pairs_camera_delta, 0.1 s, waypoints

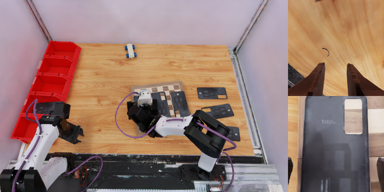R -10 63 1040, -10 -51 85, 99 -9 6, 91. L -307 196 972, -3 35 94, 39 -86 33, 23. Camera 992, 1 -49 -87

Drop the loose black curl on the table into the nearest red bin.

R: position x=+0 y=+1 z=+1 rotation rx=-0.2 ry=+0.0 rz=+0.3 grip=+1 | L: position x=+4 y=+16 z=+12 rotation rx=-2.8 ry=+1.0 rz=+0.2 grip=-1
